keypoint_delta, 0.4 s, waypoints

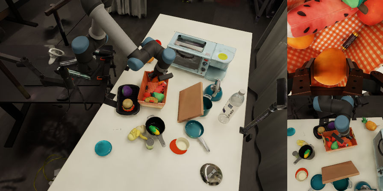R 74 934 838, -21 94 27, -90 -8 -43, 41. Camera 1056, 0 80 59, 100 0 0

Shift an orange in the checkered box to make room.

R501493498465497483537503517
